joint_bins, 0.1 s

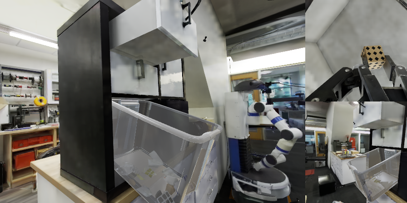R joints 14 13 -19 -57 14 108 -135, 718 28 649, 62 13 -78, -55 -64 -54, 30. Camera 376 521 337, 57 -82 4, -82 -57 -5

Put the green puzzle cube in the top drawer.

128 128 128 127 128 129 130 1
